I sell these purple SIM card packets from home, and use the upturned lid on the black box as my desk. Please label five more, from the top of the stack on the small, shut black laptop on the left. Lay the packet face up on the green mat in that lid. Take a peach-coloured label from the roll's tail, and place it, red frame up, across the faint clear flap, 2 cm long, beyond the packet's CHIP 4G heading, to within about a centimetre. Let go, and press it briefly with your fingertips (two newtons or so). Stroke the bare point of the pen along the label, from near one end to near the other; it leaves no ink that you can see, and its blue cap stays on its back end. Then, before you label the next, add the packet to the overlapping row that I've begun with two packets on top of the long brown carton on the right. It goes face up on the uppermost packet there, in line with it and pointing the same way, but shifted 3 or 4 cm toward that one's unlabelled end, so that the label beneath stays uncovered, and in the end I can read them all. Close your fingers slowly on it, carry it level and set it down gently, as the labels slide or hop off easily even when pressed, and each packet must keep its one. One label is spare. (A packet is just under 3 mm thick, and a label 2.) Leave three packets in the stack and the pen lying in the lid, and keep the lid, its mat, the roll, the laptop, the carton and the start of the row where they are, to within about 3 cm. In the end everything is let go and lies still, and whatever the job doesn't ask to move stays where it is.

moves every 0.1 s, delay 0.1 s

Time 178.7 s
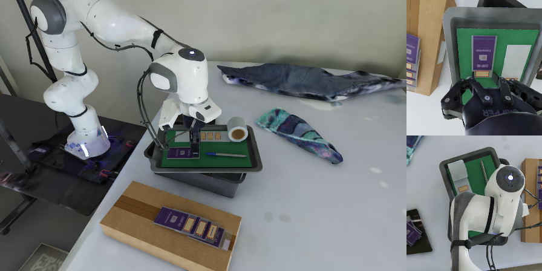C540 R494645405501600500500500600051e392545461

R500491496500500501467
R501493496500500501477
R502497496499500501486
R502500496
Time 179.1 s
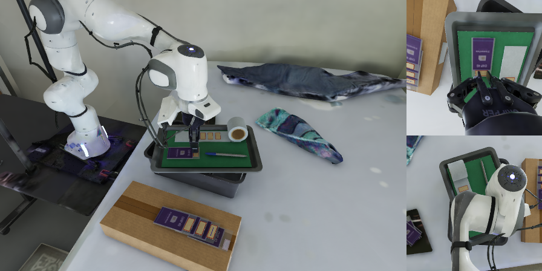C540 R493643405500600500500500600020e391545461

R502505497
R501508497
R501510497
R501511497
R502512497
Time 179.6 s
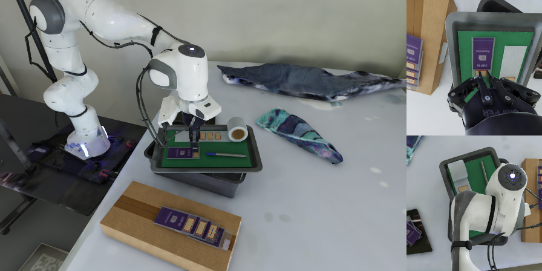C540 R493643405500600501500499600016e391545461

R502511497
R502510497
R502508497
R503506497
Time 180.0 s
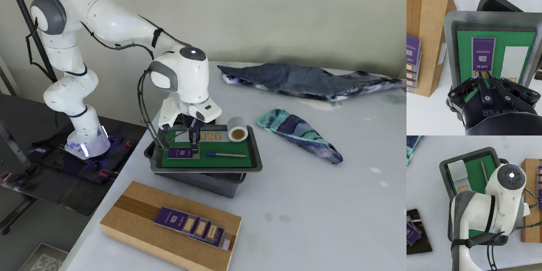C540 R493644405499600501500499600016e392545461

R503506497
R503505497
R503505497
R502504497
R501503498
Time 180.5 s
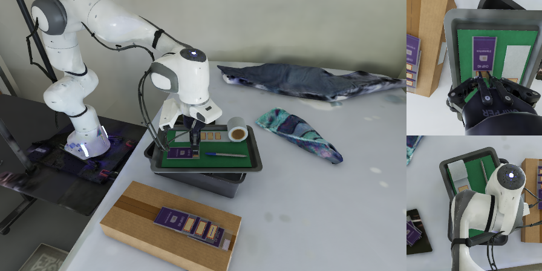C540 R494645404499600500500500600016e393546461

R500502499
R499502500
R499502500
R499502500
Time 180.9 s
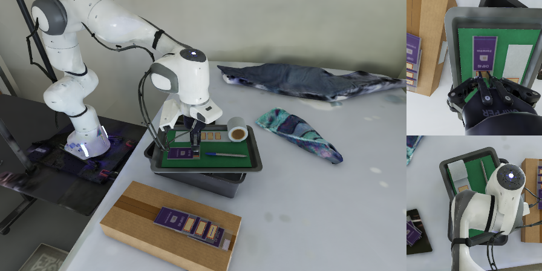C540 R494645404500600500500500600016e393546461

R498502500
R498502500
R499496500
R500491500
R500483500
R500475500
R513473499501502500500
R526472500
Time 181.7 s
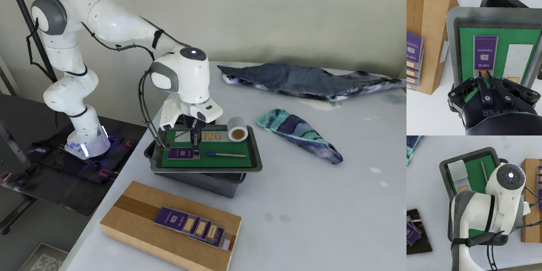C540 R495644403500600499499501600016e393546461

R538477500502504501500
R548484499502505502500
R553490499503506502500
R542494500503505502500
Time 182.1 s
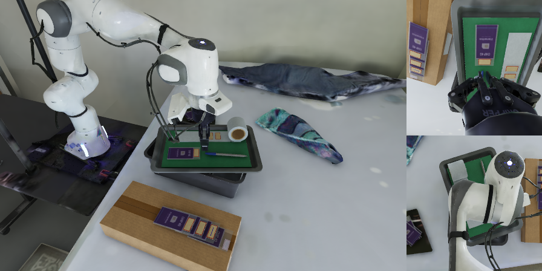C540 R503638402502600497501503600016e397548460

R544495501504505502518
R546494502504505502518
R552492502504506501516
R542492504504505501507
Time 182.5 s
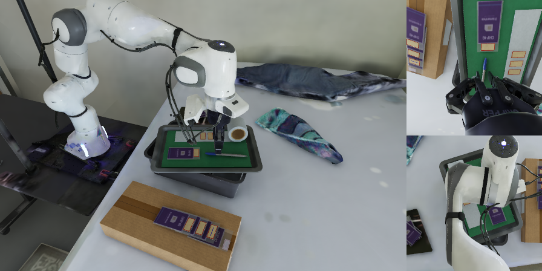C540 R514639400501600496504504600031e407554457

R542494504504504501500
R540494504504504501500
R537493504504504501500
R528497506504503501500
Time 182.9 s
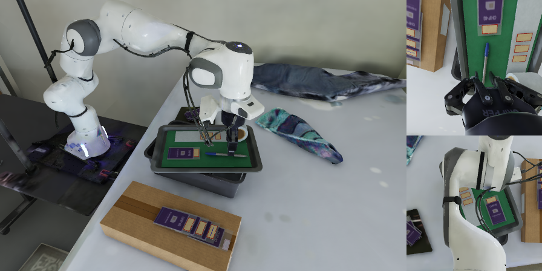C540 R524640399500600496506504600035e415561455

R519502507504503501500
R512503508504502500500
R507502509505502500500
R506498510504502500500
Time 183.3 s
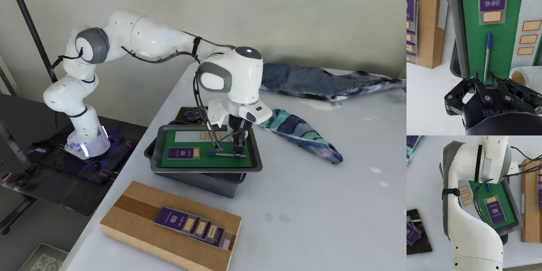C540 R529643398499600496507504600035e421566453

R506496509504502499500
R507494510504502499500
R507494510504502499500
R507494510504502499500
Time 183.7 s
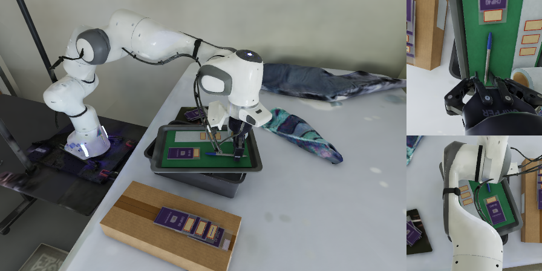C540 R529645398499600497507503600035e421567453

R507494510504502499500
R507493510504502499500
R507493510503501498500
R506493508503501499500
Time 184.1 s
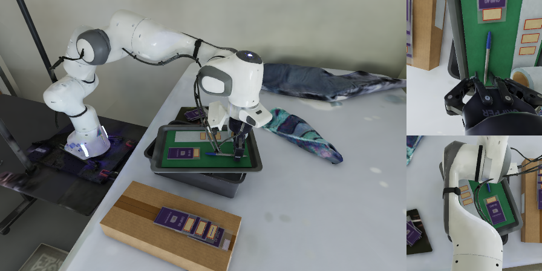C540 R529645398499600498508502600035e421567453

R503495506
R501498503
R500501501
R499504500
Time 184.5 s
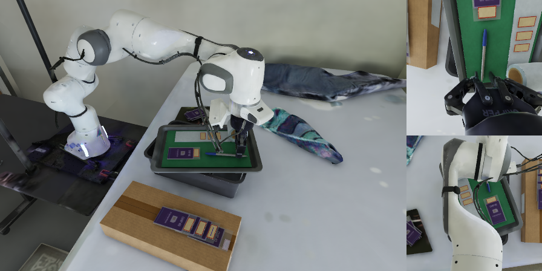C540 R531643400500600500508500600035e422568453

R499506499
R498507499
R499507499
R499507499
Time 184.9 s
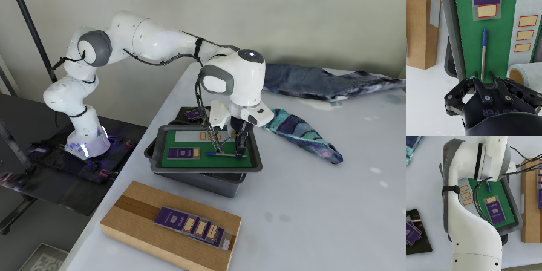C540 R531644400500600501509499600035e422568453

R499507499
R499506499
R499506499
R499505499
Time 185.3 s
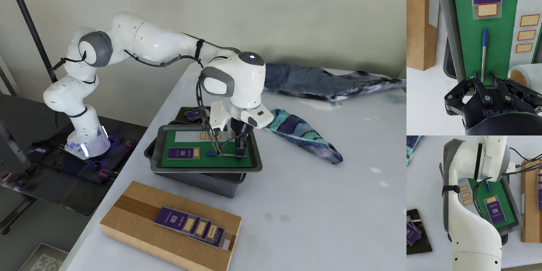C540 R531646400499600501509499600035e423569453

R500504499
R500503499
R500502499
R500502499
R500502499
R500502499
R499502499
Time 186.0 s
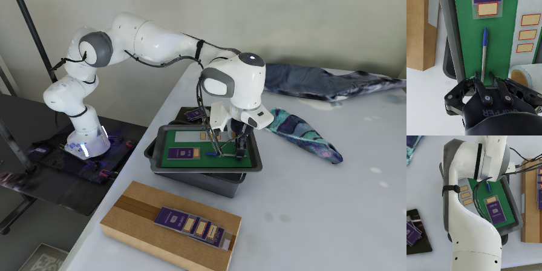C540 R531646400499600501509499600035e423569452

R498502499
R497502500
R497502500
R496502501
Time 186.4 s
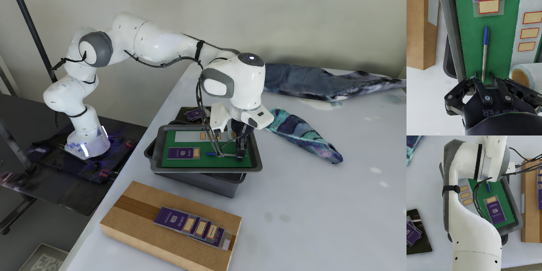C540 R531646400500600500509500600035e423569453

R496502501
R496502501
R497502501
R497502501
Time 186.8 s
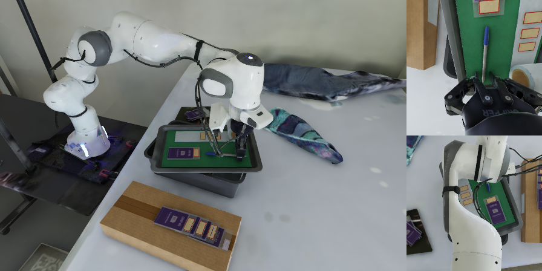C540 R531646400501600500509500600035e422568453

R497502501
R498502501
R498501501500500501466
R498501501500500501466
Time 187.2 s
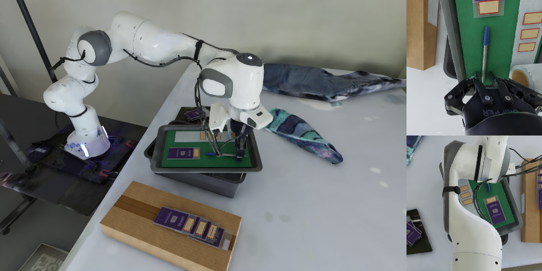C540 R531646400501600500509500600033e422568453

R498501501500500501468
R499502503500499501478
R500500503500499501488
R500500503500499501493
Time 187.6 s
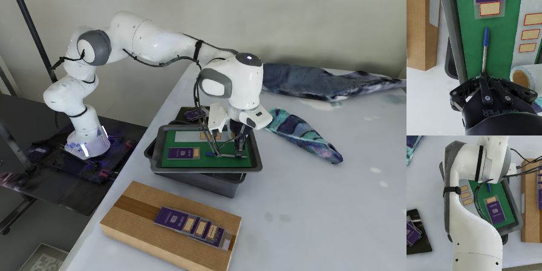C540 R531646399501600500509500600007e422568453

R500495503500499501493
R500491503500499501493
R500483503
R500475503
R490469503501499506493
R481465502501499510493
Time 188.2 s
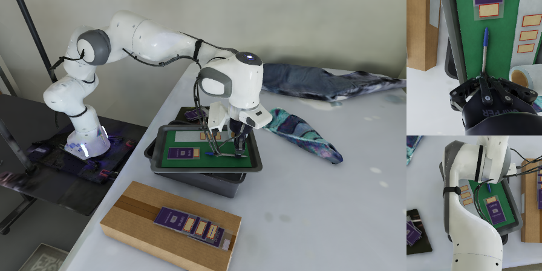C540 R530645400500600500509500600007e422567453

R470464499500499515493
R463465494499499519493
R469471492498500517493
R469475491498500519493
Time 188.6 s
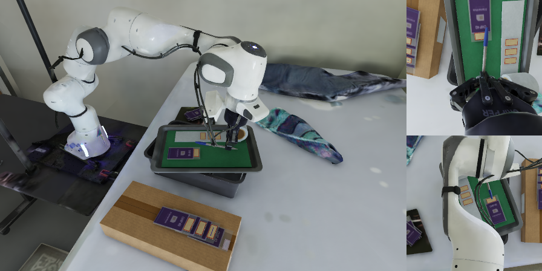C540 R520638402486599504509497600007e421568453

R467481490498499521493
R464486489498499524493
R463490488498499525493
R461492487499498525493
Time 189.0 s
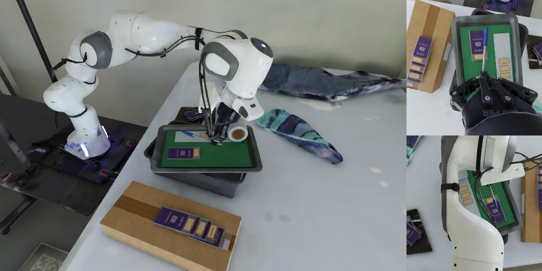C540 R507633403465593506510497599007e424571451

R459493487499498523493
R467493488498498518493e515528492
R467492489498498516493
R468489491498498514493
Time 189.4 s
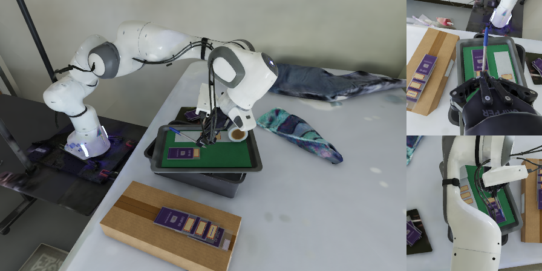C540 R495634402445583508510497599007e429578449

R472488492498498511493
R481493494498498508493
R487498496498499505493
R491498497498499503493
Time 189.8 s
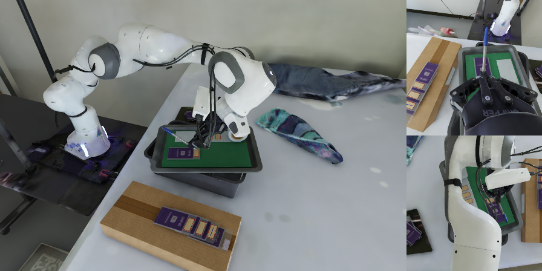C540 R488635401438578508510498599007e429579449

R494498497498498502493
R497496496497498501493
R499495495497498500493
R500493495496498500493
